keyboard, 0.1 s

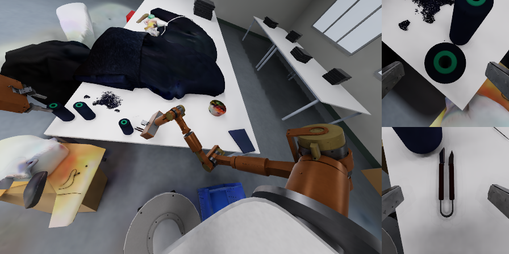R -120 656 324, -49 86 13, 26 0 96, 84. L -570 562 351, 39 86 32, 64 0 -77, 84. Base. Head -29 64. Camera 703, 23 84 49, 96 -27 0

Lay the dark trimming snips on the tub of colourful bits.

R> a3 f5 w1 x38
